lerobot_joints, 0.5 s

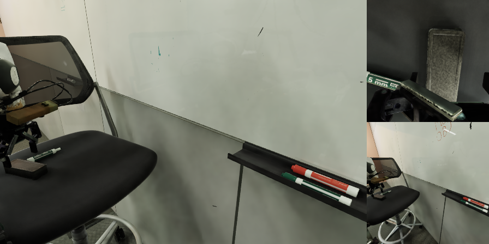R joints 30 35 14 -126 -22 159 -50, 361 388 -70, -1 -1 -100, -93 -37 2, 84. Camera 169 -377 305, 75 55 -38, 59 -81 0
{"j1.pos": 30.2, "j2.pos": 34.9, "j3.pos": 14.2, "j4.pos": -126.2, "j5.pos": -21.5, "j6.pos": 159.1, "j7.pos": -49.9, "grip.pos": 100}

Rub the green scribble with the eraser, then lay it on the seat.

{"j1.pos": 32.8, "j2.pos": 38.9, "j3.pos": 11.4, "j4.pos": -124.1, "j5.pos": -23.0, "j6.pos": 161.8, "j7.pos": -46.8, "grip.pos": 100}
